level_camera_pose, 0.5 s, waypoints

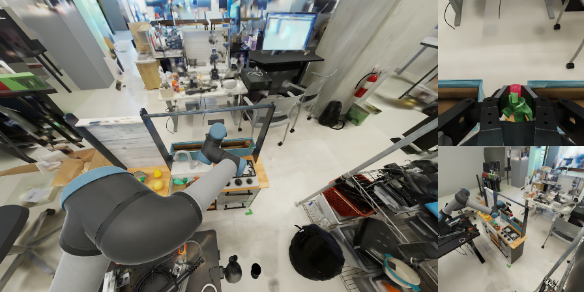R -22 632 597, -6 78 63, 100 1 9, 19. Camera 904, 0 78 63, 100 0 0
R495658399494578563600501509019

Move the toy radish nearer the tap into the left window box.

R463658396495577564600500509000
